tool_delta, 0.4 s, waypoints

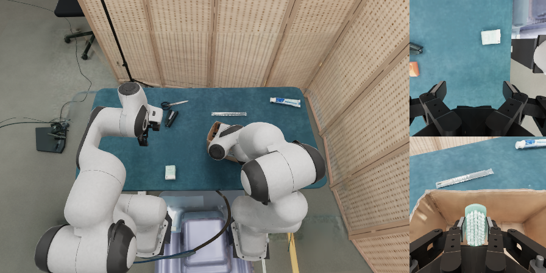R 136 1099 606, 23 73 65, 94 0 -33, 30. L -243 926 504, -2 100 1, -6 1 -100, 85. Camera 1241, 1 88 48, 100 -2 0

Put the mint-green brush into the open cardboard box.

R503500512498503501470
